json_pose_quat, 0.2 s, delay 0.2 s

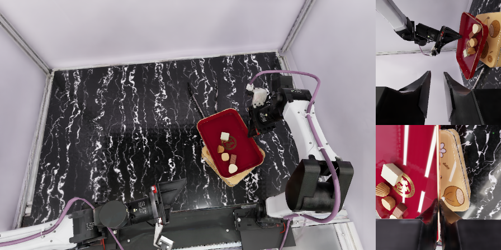R 279 -289 141, 17 38 -91, 27 -91 -33, 4. L 94 -31 273, 18 -98 -11, -6 10 -99, 20. Camera -19 -45 915, 41 -3 -91, -9 -100 -1
{"right": {"position": [0.279, -0.289, 0.141], "rotation": [0.184, -0.970, -0.117, -0.112], "gripper": 0.004}, "left": {"position": [0.094, -0.031, 0.273], "rotation": [0.044, -0.083, 0.741, -0.665], "gripper": 0.020}}

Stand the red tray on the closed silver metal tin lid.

{"right": {"position": [0.277, -0.305, 0.115], "rotation": [0.221, -0.945, -0.217, -0.108], "gripper": 0.000}}
